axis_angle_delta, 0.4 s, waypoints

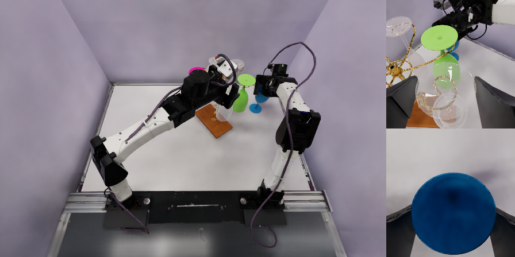R 542 -389 144, 66 -10 -74, -16 -99 0, 82. L 343 -134 389, 61 -79 -10, -79 -61 -3, 70. Camera -110 10 853, 51 0 -86, 0 -100 0

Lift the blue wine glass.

right position: 0.0 0.0 -0.3; rotation: 0.04 1.00 0.01 0.4; gripper: 6.5
left position: 1.8 -1.5 -0.7; rotation: 0.41 0.35 0.84 1.0; gripper: 5.4
